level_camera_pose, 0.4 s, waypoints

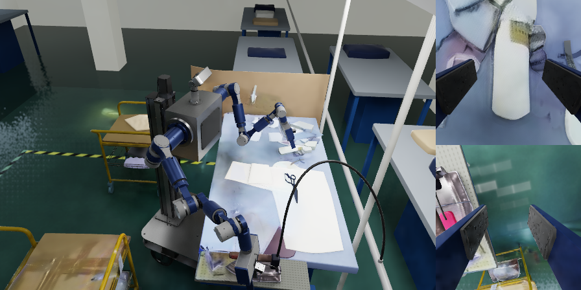R 127 1107 718, 17 98 -5, -32 0 -95, 47. L 486 1218 1806, 37 93 6, 14 1 -99, 79. Base. Head 6 52. Camera 1284, 0 56 83, 100 0 0
R532777430517598495468500405047 L622805701537593506514501401079 B500500500 E500500

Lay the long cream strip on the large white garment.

R532777430517598495468500405046 L623815700538592504510500401080 E499500
